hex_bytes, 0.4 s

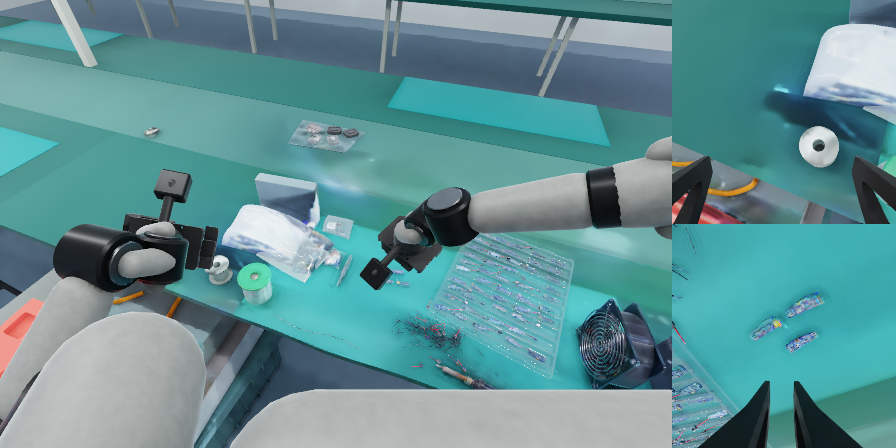R 146 538 419, 13 97 22, -68 -8 73, 15. L -267 433 390, -14 66 73, 97 23 -2, 89. Base. Camera 599, 0 71 70, 100 0 0

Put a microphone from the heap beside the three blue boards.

86B6C57A18A6882B5AD3680080080080080080002C800800800
